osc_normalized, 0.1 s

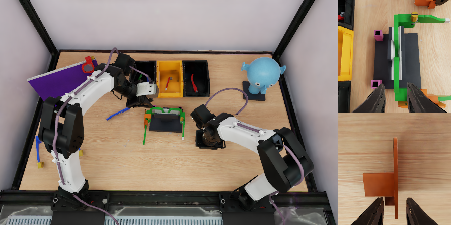R 223 -166 32, 15 1 -99, -5 -100 -2, 24. L 350 60 143, -1 -64 -77, -100 5 -3, 23. Camera -164 -6 964, 50 -1 -87, 0 -100 1

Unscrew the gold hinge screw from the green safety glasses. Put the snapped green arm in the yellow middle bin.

[0.000, 0.000, 0.000, 0.000, 0.000, 0.000, 0.41, 0.000, 0.000, 0.000, 0.000, 0.000, 0.000, 0.49]
